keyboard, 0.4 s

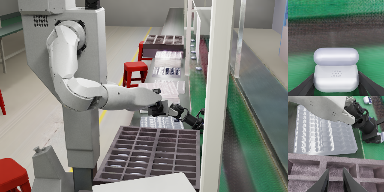R 89 693 1648, 22 61 76, 97 -20 -13, 20. L 371 882 1822, 84 50 -21, -24 0 -97, 59. Camera 877, 0 34 94, 100 0 0

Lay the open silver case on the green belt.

R> x1 L> d2 r2 w1 x2
